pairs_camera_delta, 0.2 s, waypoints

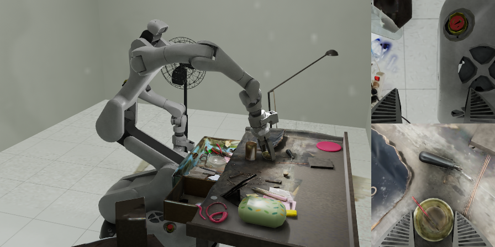R 402 150 1833, 33 83 45, 37 33 -87, 71. L -38 294 2364, 0 94 35, -30 33 -90, 119. Base. Camera 791, 0 -94 -34

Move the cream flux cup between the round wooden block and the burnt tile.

R: position x=+4 y=-24 z=-8 rotation rx=+0.1 ry=+0.3 rz=+0.1 grip=-4 | L: position x=+0 y=+0 z=+0 rotation rx=-0.2 ry=+0.3 rz=-0.8 grip=-1
